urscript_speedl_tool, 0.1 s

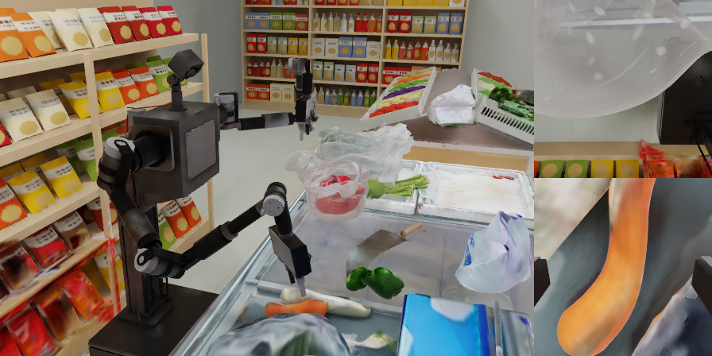R 84 768 1242, 21 98 7, 37 -1 -93, 62. L 161 585 2144, -2 100 3, -36 2 -93, 82. Base. Camera 877, 0 34 94, 100 0 0

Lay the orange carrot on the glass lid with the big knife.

speedl(in_tool([-0.026, 0.010, 0.023, 0.00, -0.03, 0.00]), a=5) # right
rq_move(64) # right
speedl(in_tool([0.000, 0.000, 0.000, 0.00, 0.00, 0.00]), a=5) # left
rq_move(1) # left
set_base([0.000, 0.000, 0.00])
